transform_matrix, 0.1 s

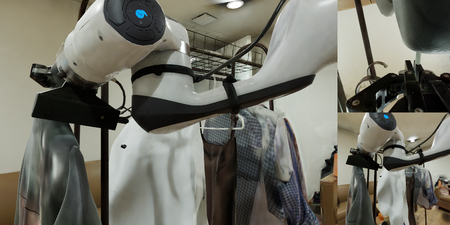R 848 351 880, 98 -18 -12, 20 96 19, 8. Camera 335 580 803, 63 -77 4, -77 -64 -2
matrix: -0.080 0.203 0.976 0.848 0.206 0.961 -0.183 0.351 -0.975 0.186 -0.119 0.880; gripper: 0.008

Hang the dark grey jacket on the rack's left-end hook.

matrix: -0.099 0.231 0.968 0.864 0.194 0.958 -0.209 0.333 -0.976 0.167 -0.139 0.866; gripper: 0.000
